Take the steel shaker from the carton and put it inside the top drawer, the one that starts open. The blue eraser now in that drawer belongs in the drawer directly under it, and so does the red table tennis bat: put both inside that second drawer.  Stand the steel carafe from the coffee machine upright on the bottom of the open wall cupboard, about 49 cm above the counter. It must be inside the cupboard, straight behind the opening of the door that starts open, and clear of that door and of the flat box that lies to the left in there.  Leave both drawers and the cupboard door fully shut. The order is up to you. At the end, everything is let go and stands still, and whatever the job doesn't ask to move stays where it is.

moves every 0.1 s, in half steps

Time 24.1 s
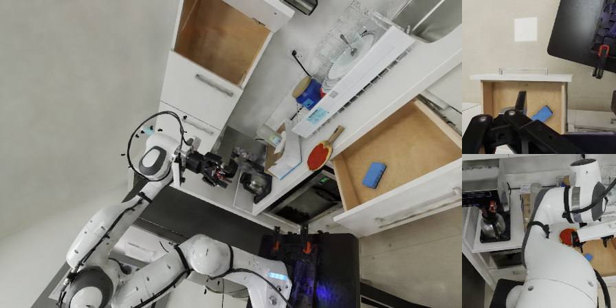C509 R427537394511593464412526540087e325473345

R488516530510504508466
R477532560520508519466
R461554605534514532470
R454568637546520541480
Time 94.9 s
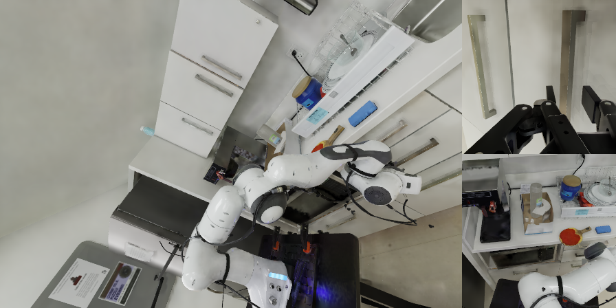C509 R506702435532567567529426561034e436557379

R492496503
R496494505
R498492504
R500492504
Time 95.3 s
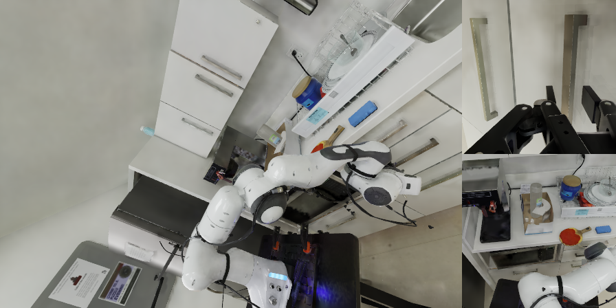C509 R505702435531568567529426561034e436557379

R501492503
R501492503
R500494500
R500496500
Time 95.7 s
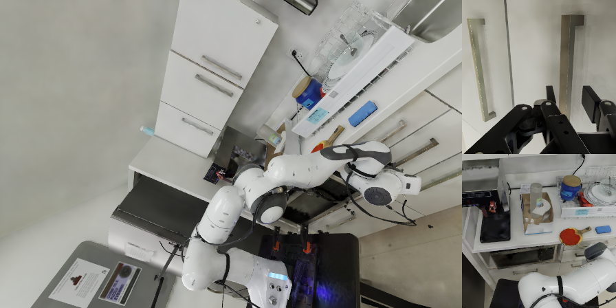C509 R505702436532567567529426560034e436557378

hold
hold
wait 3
R507514514
R514528528
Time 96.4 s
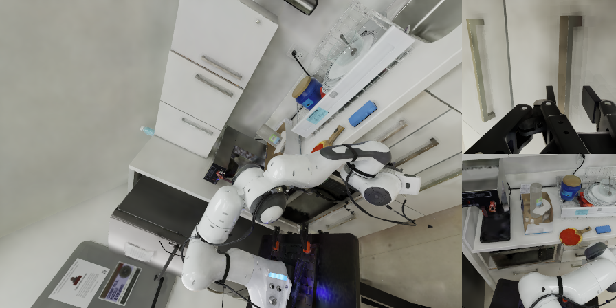C509 R505701436531567568529425560034e436557379

R519538538
R523548542
R523554542
R526556537
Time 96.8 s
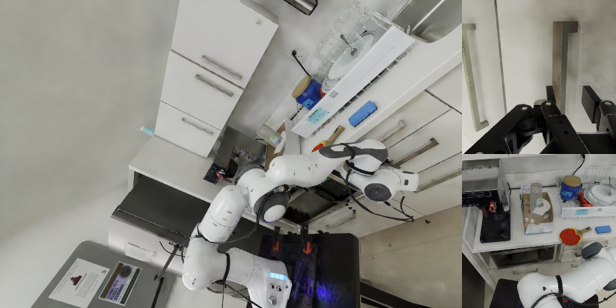C509 R506703442530566569528425559034e435560382

R524548521e479560550
R520540508494504498500e481548540
R519532501496504498500
R519522501
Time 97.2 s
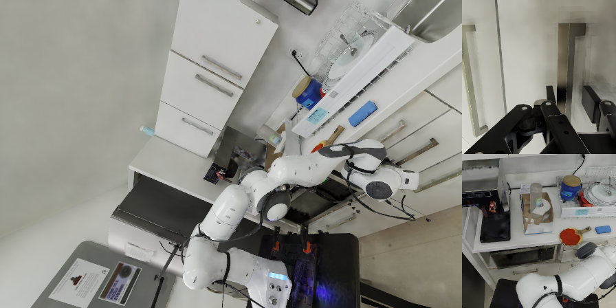C509 R507707444530567568528426560034e434564386

R518520499499504497465
R513520499499504497465
R513518501499504497468
R512512503499504497479
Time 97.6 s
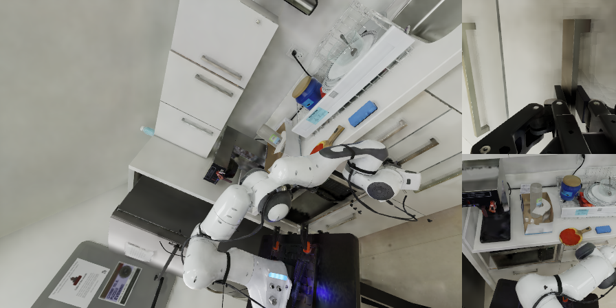C509 R507708444530567568529425560017e433565387

R511510500497502497483
R511510500497502497483
R511510500497502497483
R511510500
R511510500
R511510500
R511510500
R511510500
R511510500
R511510500
R511510500
R511510500
R511510500
R511510500
R511510500
R511510500
R511510500
R511510500
R511510500
R511510500
R502508484
R493508465
R482508440
R470506416
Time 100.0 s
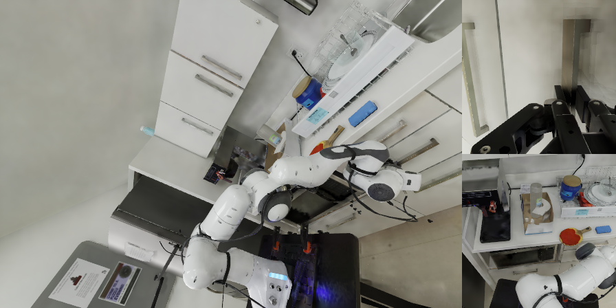C509 R507708443531565569528424559017e434565385

R448506370
R427506327494502500490
R413506294493502501490e516434394
R403506275490504502490e511432390
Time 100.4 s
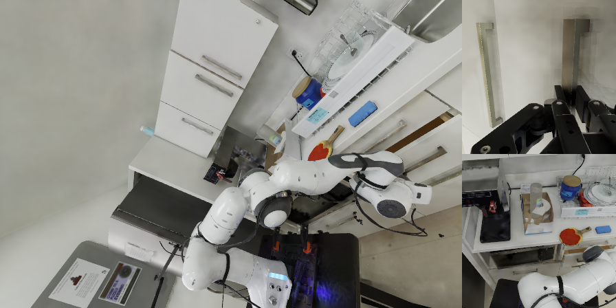C509 R500708429531562572527422556017e435561376

R399508269488504504490
R400508272486504503490
R404508278484504502490
R407508286486504503490
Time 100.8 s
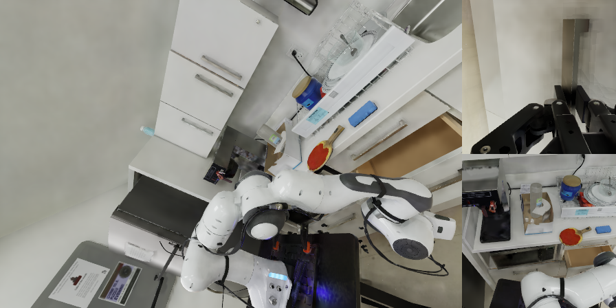C509 R488708402532562572527422556017e435555363

R411508292486502503490
R414508297486502503490
R415508304487502501490
R419508310487502501490
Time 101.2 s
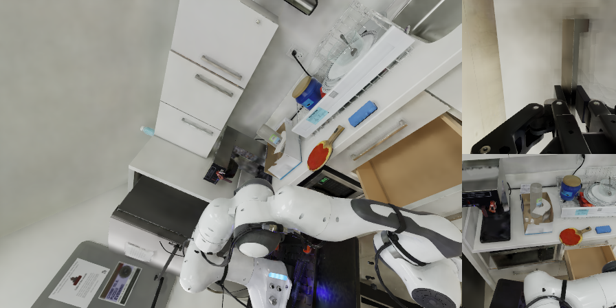C509 R475708376531563571528422556017e432552351

R432508337487502501490
R444508364487502501490
R466508410489500500490
R483508447489500500490
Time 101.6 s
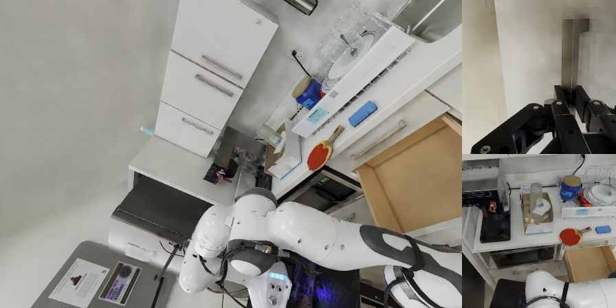C509 R467708358532564570529423557017e429552343

R497508475491500501490
R503508488491498501490
R504508491492498499490
R504508491492498499490
R504508491492498499522
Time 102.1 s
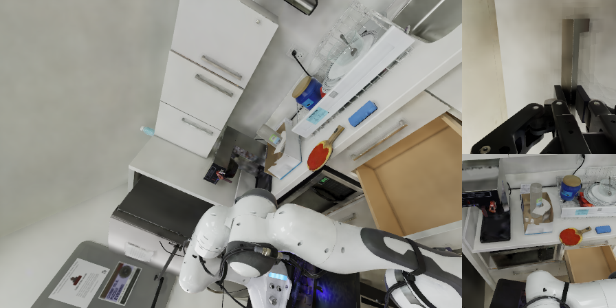C509 R467708357532564570529423557017e429552342

R504508491492498499522
R504508491492498499522
R503504499494498500514
R498502506498498499505
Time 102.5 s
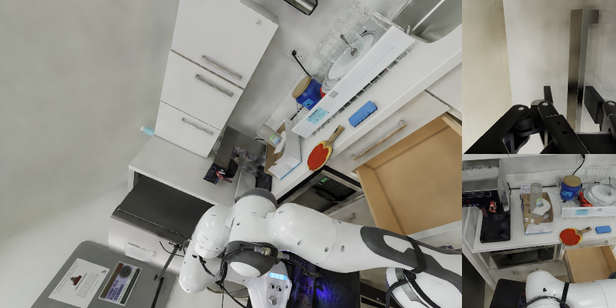C509 R468709355532567567529426560039e429552342

R495498507
R494498504
R493498501
R493498501
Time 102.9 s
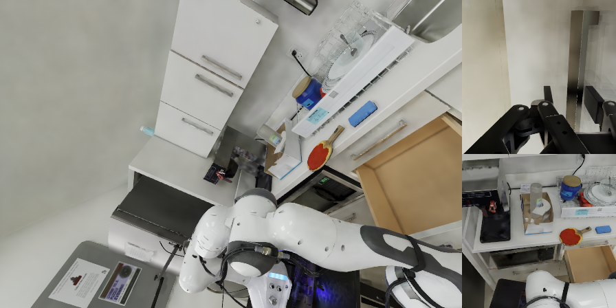C509 R468709356532567567529426561039e429552342

R495496502
R496496500
R498496499
R500496500
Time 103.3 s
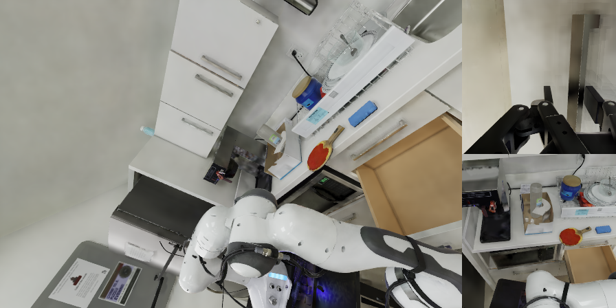C509 R467709356531567567529426561039e429552342

R502496501
R502496501
R501496503
R500496500
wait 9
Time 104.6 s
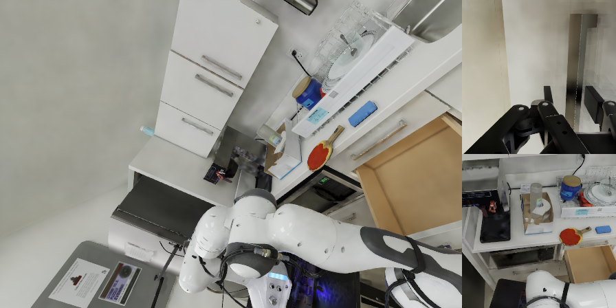C509 R467709356532567567529426560039e429551341

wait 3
R491480481
R480458459
R490420457499500508500
R504384465498500516500
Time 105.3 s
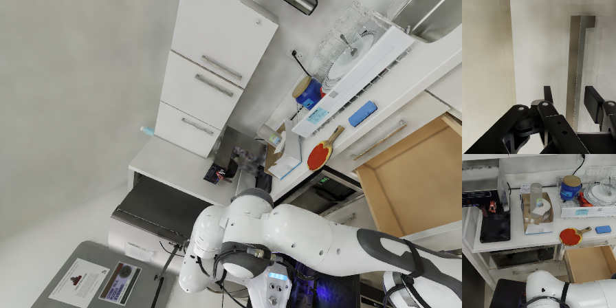C509 R465704351530569566529427562039e429546341

R531346493496500531500
R550320521492500544500
R557310554488496549500
R556310580483494551500
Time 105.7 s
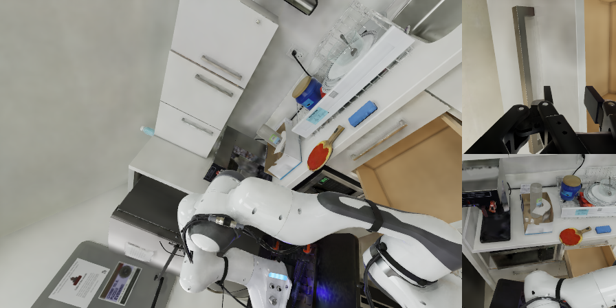C509 R473680351516574565540435564039e430525350

R543328609478492538500
R533348624472490525500
R522368635470488514500
R516376639470486509500
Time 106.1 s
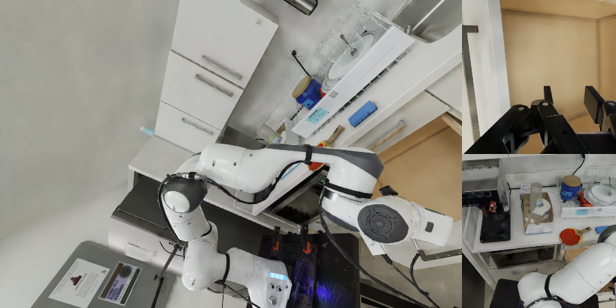C509 R480657370502582557540447575039e427503370

R516378639469486507517
R520378638470488505517
R530376640469488502514
R536374643470488500500
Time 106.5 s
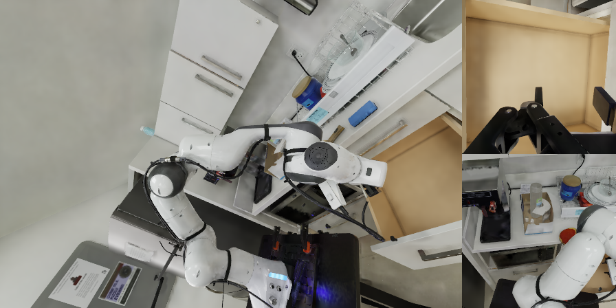C509 R484639393494589545533459585056e417489386

R548378650470488500500
R556384656470488500500
R561400664469488496500
R569414672466490492500
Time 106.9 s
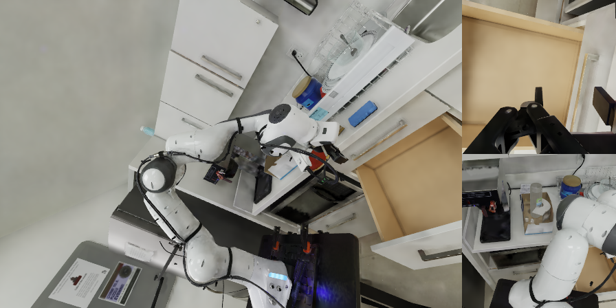C509 R490621417491595530523472593056e407481397

R574432681465490485500
R580446687463492480500
R577468684462492478500
R577490679462494476500
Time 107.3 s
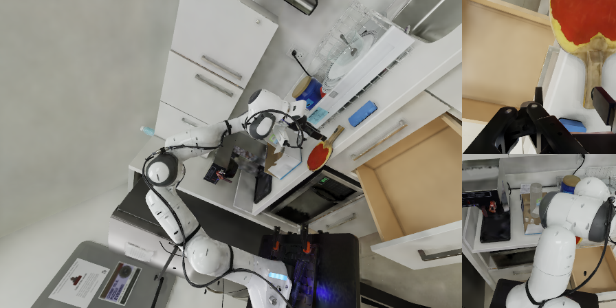C509 R496610444498599513514487598056e401482408

R558524635468496478500e509570597
R541546595473496482500e512566581
R531546550481500488500
R531532524489502491500
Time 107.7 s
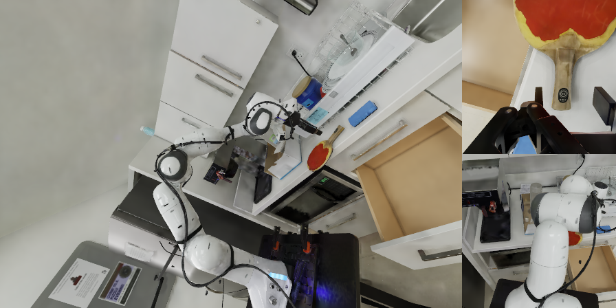C509 R498614458504600501509498600056e401487418

R532516516494504493500
R531504515497504492500
R526502520499504493500
R521504522498504495500
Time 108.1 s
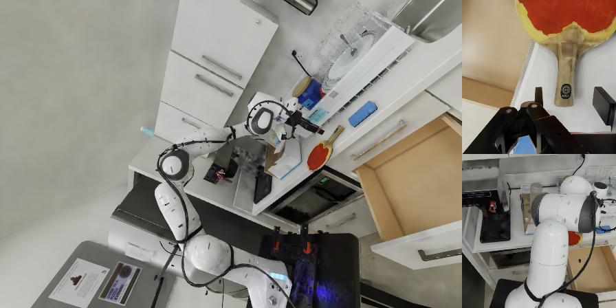C509 R500614457505600500509499600056e402489419

R516506520498504495500
R511508515
R508508508
R504504502
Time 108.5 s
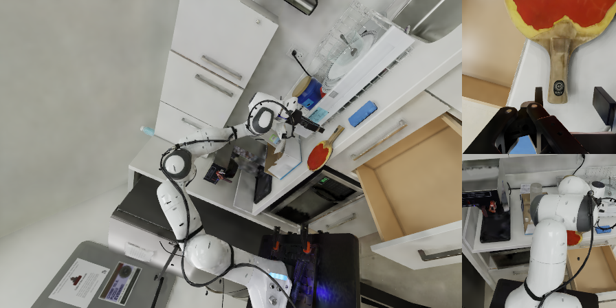C509 R502616460507600499511500599056e402491421

hold
R500496496
R497496497
R496496500
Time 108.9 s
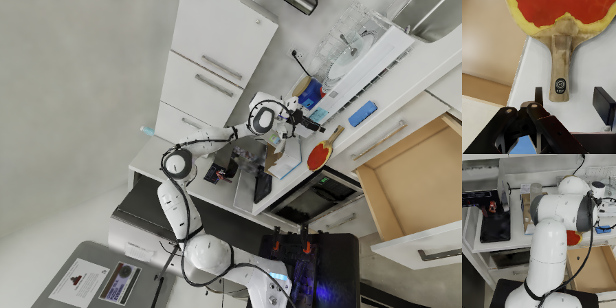C509 R503616459508600499511501599056e403492422

R496496500
R496496500
R496496500
R496496500
R496496500
R514512508
R532528516501502503500
R540558514
R542588509
R530604502
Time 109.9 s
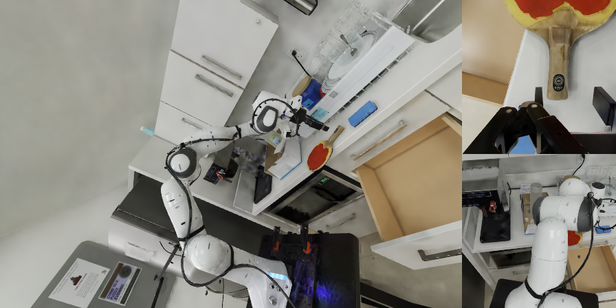C509 R506621460508600498511501599056e405496423

R522608500
R516592502
R511574505
R510548506
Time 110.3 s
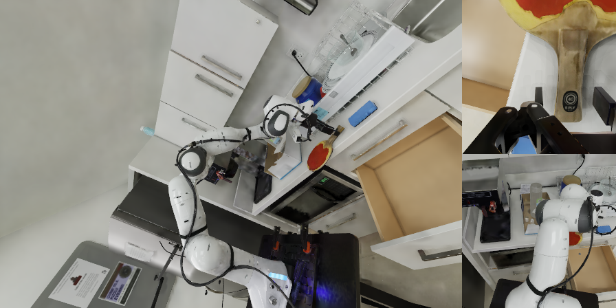C509 R507633459507600497512503599056e409503425

R511528509
R511516509506500500500
R511510509506500500500
R510512508506500500460
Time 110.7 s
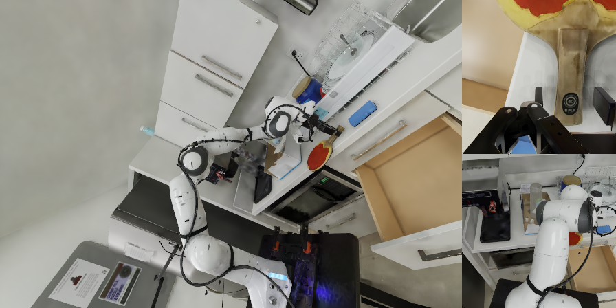C509 R507634459507600497513502599055e410504425

R506514507506500502460
R507514505504498502460
R506512502502498501460
R504508502502498501466
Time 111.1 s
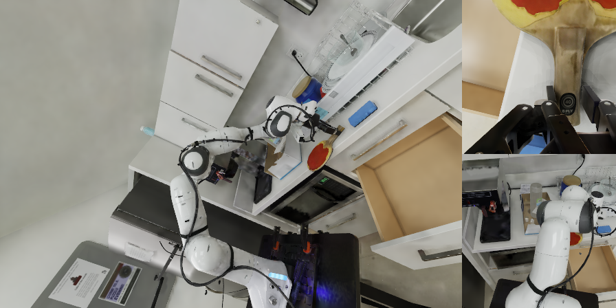C509 R508635460507600499513500599034e411504425

R504508502500500500466
R504508502500500500466
R504508502
R502508501
R502508501
R502508501
R502508501
R502508501
R502508501
R502508501
R502508501
R502508501
R502508501
R502508501
R502508501
R502508501
R502508501
R502508501
R502508501
R500478500
R499448497
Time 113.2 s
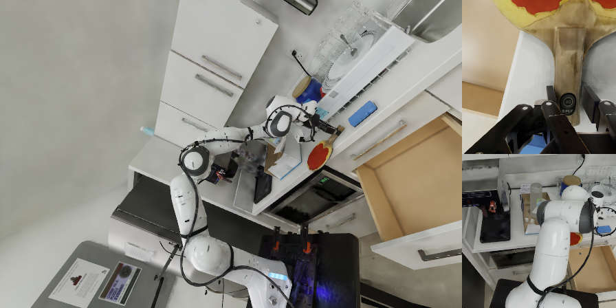C509 R508634460507600499512500599034e410504425

R488430478500508500490
R473414456499518502490
R442416406498536504490
R408424368498554504490
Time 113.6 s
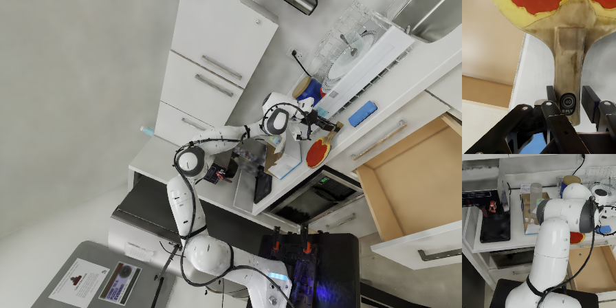C509 R510628453509600499521499598034e409499423

R385438339500566506490
R374448330502570505490
R371458327504572506490
R370464329507574505490
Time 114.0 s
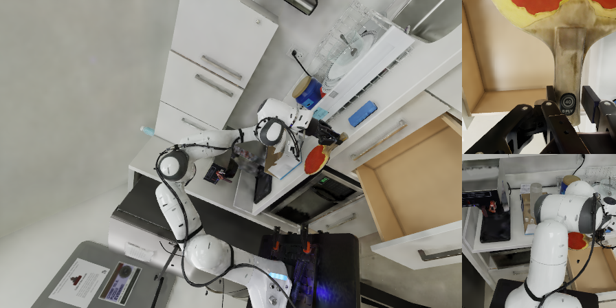C509 R499624427506600495552501586034e403488417

R375470333508576506490
R380474337511576505490
R384482343511576505490
R388490347511578505490
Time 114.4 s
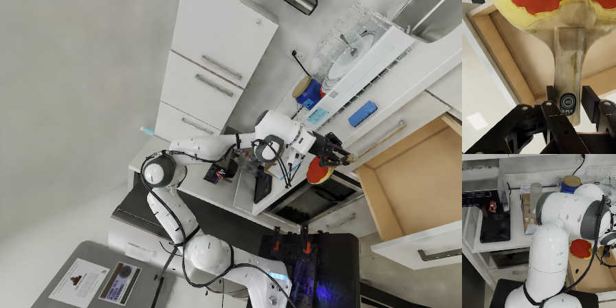C509 R488623400503600495579501561034e399480409

R399514369513580505490
R410536389514580504490e505480446
R439570429510580502490
R465596459506580500490
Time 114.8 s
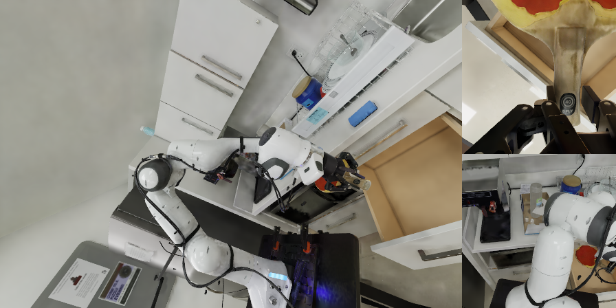C509 R478630381501600500597499525034e403481404

R489632495502580501490
R504660517499578502490
R511680526497576503490
R514690528497574503490
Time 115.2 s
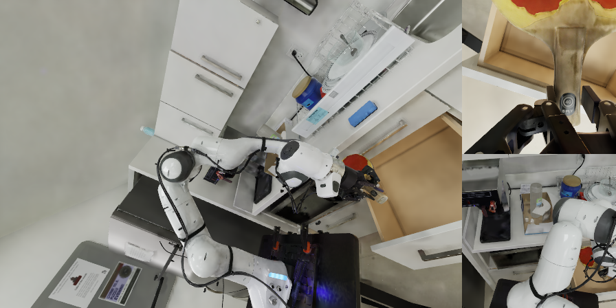C509 R477652383500600501599500487034e415495408

R516682530497560501490
R519668532498546499490
R526652541499534497490
R532642548499526497490
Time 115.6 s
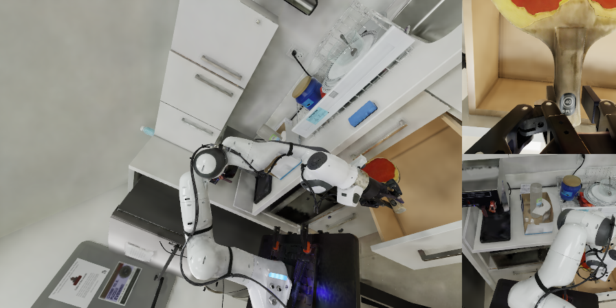C509 R477679388498600500594502467034e425517412

R534636549499522497490
R531636545500520496490
R524638532500516496490e516634498
R516638518500512496490
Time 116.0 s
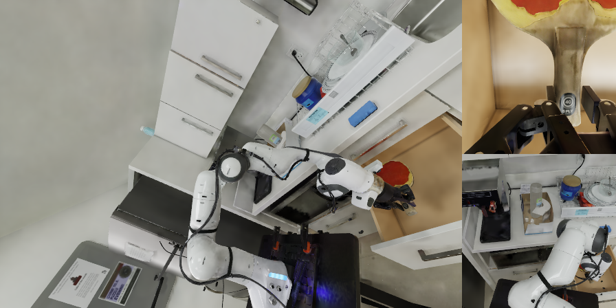C509 R478700395498600500592502460034e428537414

R509632504500508496490
R504624495500506496490
R501604492500506496490
R499586491500504496490
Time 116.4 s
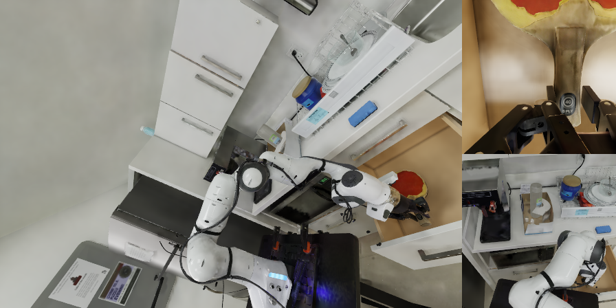C509 R474720394498600500591502459034e429555411

R504564495500504496490
R507546499500504496490
R507532499
R503524497
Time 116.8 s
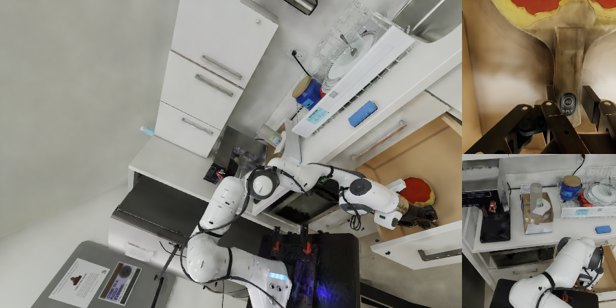C509 R472729392498600500591502458034e428564408

R507512499
R507504499e504504484
R507504499e504504486
R507504499
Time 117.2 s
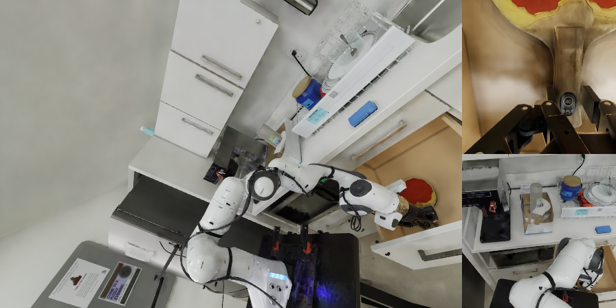C509 R472729392499600500590501457034e428565407

R507504499
R507504499
R507504499499498497519
R507504499499498497519
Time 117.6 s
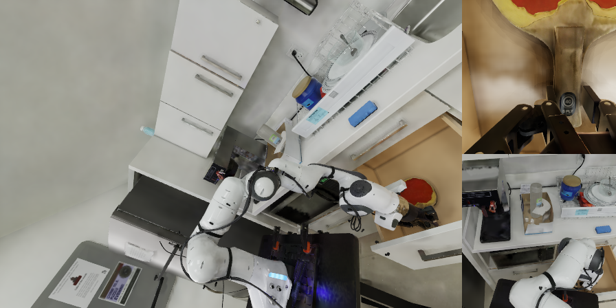C509 R472730392499600501590501457037e428565407

R507504499499498497519
R507502499498498499512
R506498500
R506494502
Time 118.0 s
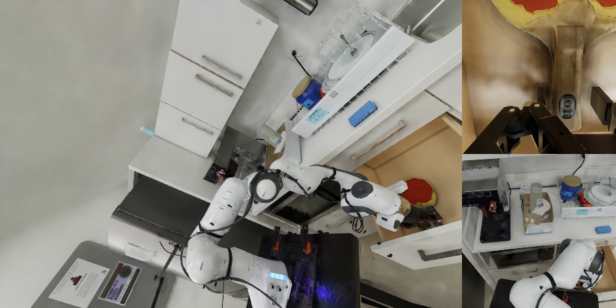C509 R473731392500600500591500458052e428566406

R504492502
R500492500
R497494501
R497494501
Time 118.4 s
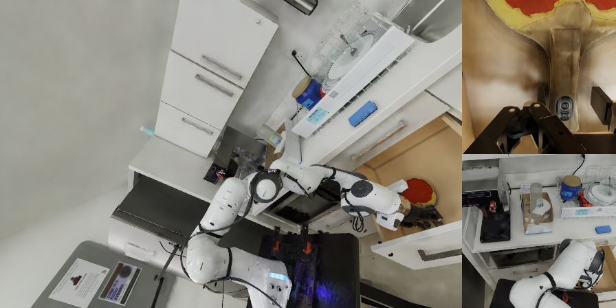C509 R473731392500600500590500457052e428566406

R497494501
R497494501
R498494499
R496494498
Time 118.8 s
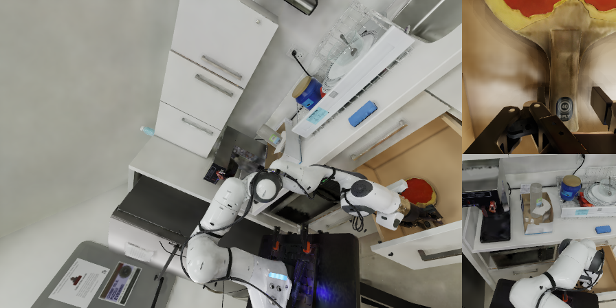C509 R474731392500600500590500457052e428566406

R496494498
R494494500
R494496500
R496496500
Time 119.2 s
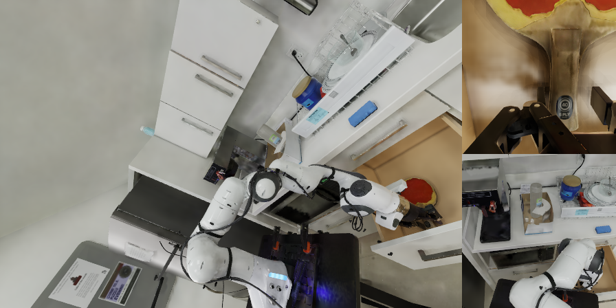C509 R473730392500600500590500457052e428566407

hold
hold
hold
hold
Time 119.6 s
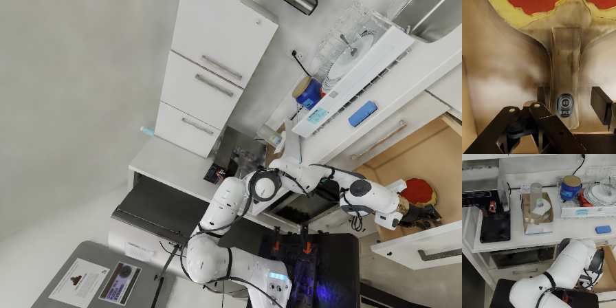C509 R473730392500600499590500457052e428565407

hold
R500470500
R500438500
R507398503502492501500
R512366507503482499500
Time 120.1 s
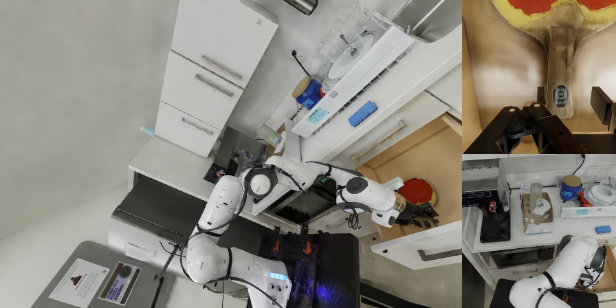C509 R474723392500600499591500458052e430558407

R523336512503466499500
R527316513500454500500
R528306516500444500500
R524304521501440503500
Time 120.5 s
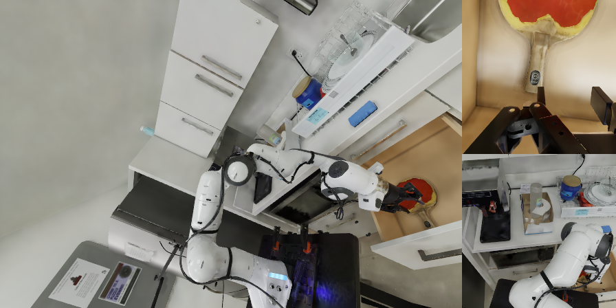C509 R482698394502600499597497478052e430536410

R520306526502434505500
R520308526501430507500
R523310527502426505500
R527314529502424505500
